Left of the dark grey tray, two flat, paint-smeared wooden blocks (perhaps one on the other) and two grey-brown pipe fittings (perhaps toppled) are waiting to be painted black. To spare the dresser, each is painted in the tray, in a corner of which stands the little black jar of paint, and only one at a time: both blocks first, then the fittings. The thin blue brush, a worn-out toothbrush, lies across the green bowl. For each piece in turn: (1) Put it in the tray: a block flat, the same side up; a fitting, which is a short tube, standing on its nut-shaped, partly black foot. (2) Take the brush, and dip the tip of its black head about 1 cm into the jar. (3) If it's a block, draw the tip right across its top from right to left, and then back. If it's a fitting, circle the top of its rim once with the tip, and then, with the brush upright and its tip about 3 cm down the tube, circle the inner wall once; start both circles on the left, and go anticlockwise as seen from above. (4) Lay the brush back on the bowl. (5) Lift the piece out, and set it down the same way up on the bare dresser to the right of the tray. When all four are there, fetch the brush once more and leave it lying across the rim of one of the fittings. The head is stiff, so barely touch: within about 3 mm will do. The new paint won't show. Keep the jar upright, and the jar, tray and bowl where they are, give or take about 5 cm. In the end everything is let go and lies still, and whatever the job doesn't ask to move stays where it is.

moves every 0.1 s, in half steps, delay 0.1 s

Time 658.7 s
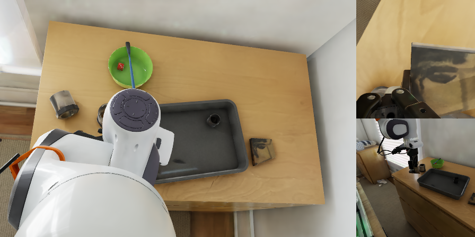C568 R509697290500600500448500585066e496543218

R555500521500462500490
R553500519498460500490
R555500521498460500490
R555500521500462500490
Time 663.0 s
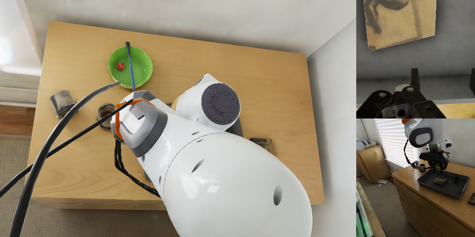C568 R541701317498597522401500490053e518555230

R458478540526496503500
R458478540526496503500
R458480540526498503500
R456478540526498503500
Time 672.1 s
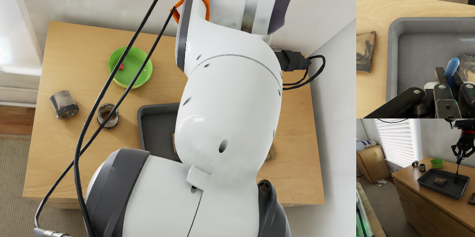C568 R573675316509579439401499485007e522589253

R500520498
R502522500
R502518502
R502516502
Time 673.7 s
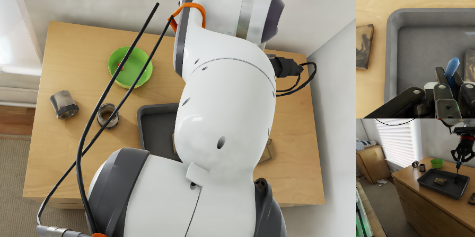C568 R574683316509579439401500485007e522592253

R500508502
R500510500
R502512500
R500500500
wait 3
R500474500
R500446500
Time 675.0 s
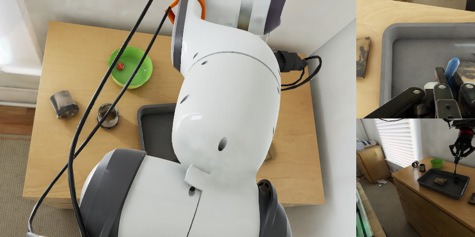C568 R571675314509577437401499485007e521587252

R473500471490500499493
R483502477492500500493
R485508477492500498493
R479516479492500498493
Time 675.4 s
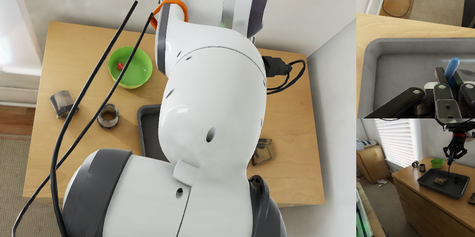C568 R565676308510572431401500484007e517584252

R487506487
R498506494
R502510496
R498518498498500500493
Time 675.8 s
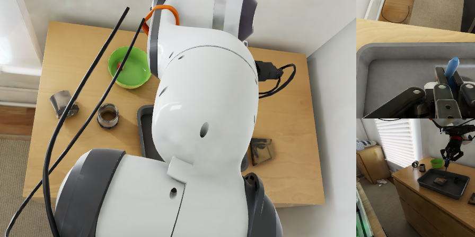C568 R562679305511569429401500484007e516583252

R496516498
R498512500
R500510500
R500510498
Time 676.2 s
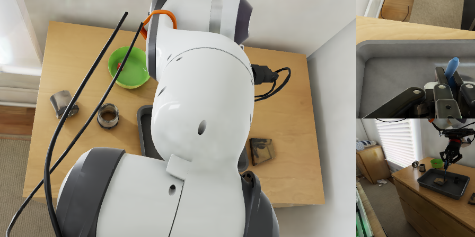C568 R561682304511569428401500484007e516584253

R500506498
hold
hold
hold
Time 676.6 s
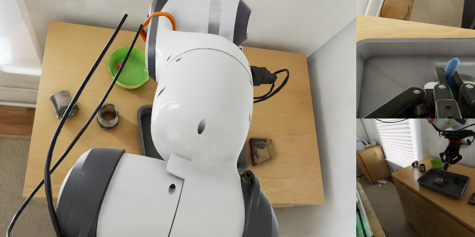C568 R561683304511569428401500484007e516585253

hold
R500502500
R500506500
R500508500
R500510500
R502510502
R502510502
R500512502
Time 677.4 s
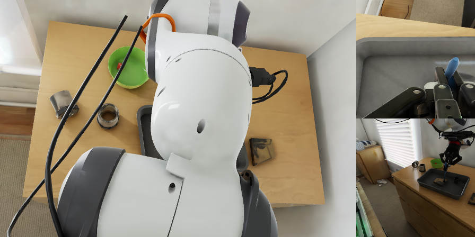C568 R561684304511569428401500484007e516585253

R500500500
hold
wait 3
R500498500
R502498500
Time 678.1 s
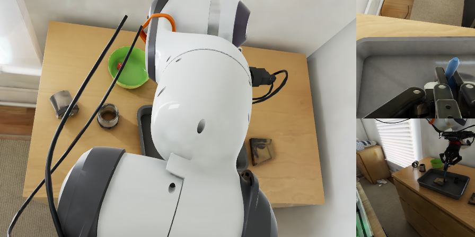C568 R561684304511569428401500484007e516585253

R492498500
R480500499
R466500498
R460498500
R458498498
R458500498
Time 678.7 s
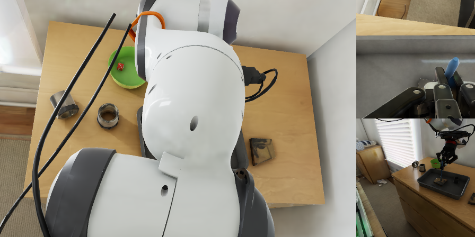C568 R554684304511569428401500484007e514583252

R462502498
R464500498
R472500499
R480500499
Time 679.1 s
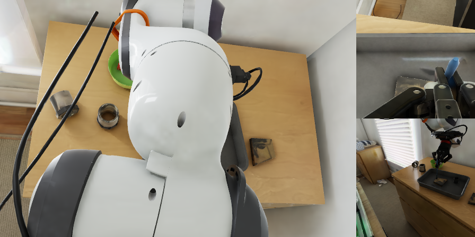C568 R547684304511569428401500484007e511581252

R500500500
R514500501
R528500501
R536500502
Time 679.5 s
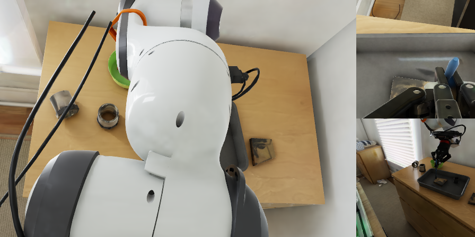C568 R546684303511569428401500485007e511580252

R542502502
R544500502
R544498504
R538498504
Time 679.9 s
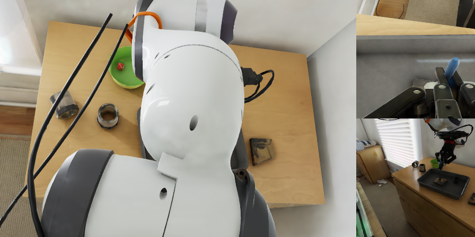C568 R554684303511569429401500485007e514582252

R524500503
R518500501
R518498501
R520498501
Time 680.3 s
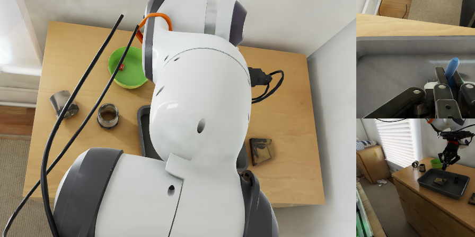C568 R559684304511569429401500485007e516584252

R514500501
R510500503
R506488502
R504478502
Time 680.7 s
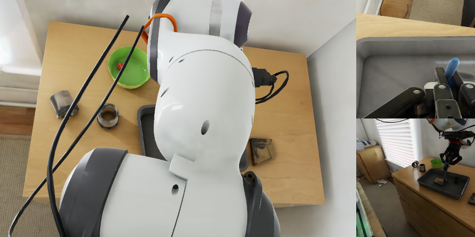C568 R561684304511569429401500485007e517585253

R502482500
R502492500
hold
hold
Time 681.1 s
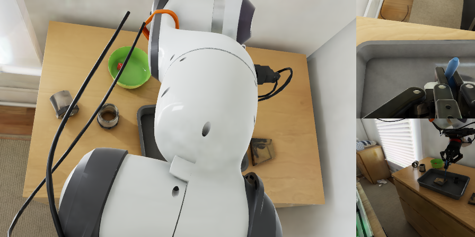C568 R561682304511569429401500485007e517584252

hold
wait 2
R496488504514500503493
R492478510532500506493
R477472513542500508493
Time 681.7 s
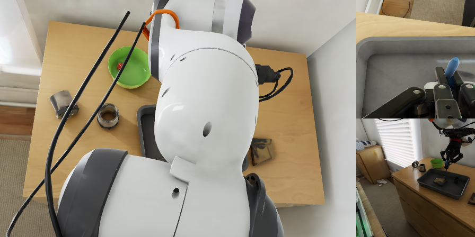C568 R562681306511573433401500484007e516581250

R469482514540502506493
R454506530538502506493
R450512538540500506493
R446504541542500506493
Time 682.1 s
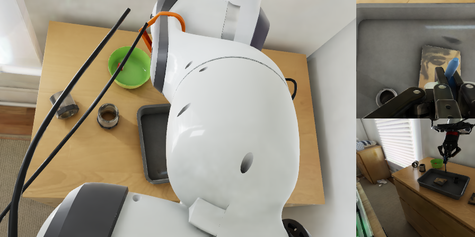C568 R555678312507590457401500484007e515563239

R446502539540500506493
R444508541540502508493
R446510543540502508493
R446508543540500506493
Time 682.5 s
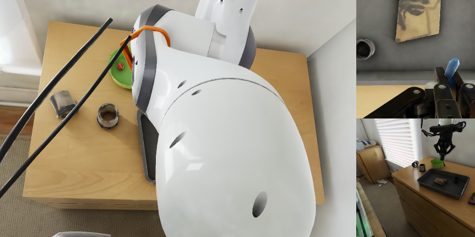C568 R544678322502599485401500484007e512554232

R446508541540500506493
R446514541540500506493
R450518540538500508493
R448522541538500508493
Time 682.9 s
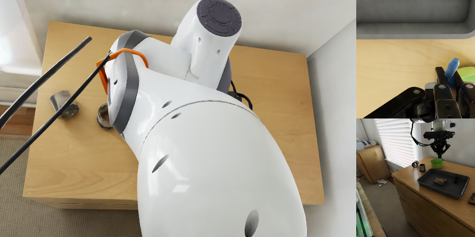C568 R535680330499600510401501484007e511551228

R450524544538500508493
R452530542538502506493
R452532542536502506493
R456532538536500506493
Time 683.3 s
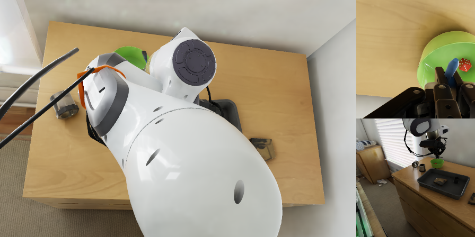C568 R523686340494592538401500485007e514554231

R462532532536500506493
R483522517524500505493
R485524511520500505493
R487520511520500503493
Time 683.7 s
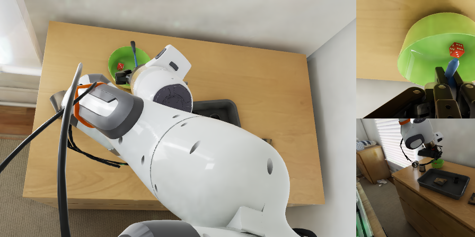C568 R517692346491582556401500485007e526565236

R487526511522500503493
R492524504514500503493
R496510506508500502493
R496506506
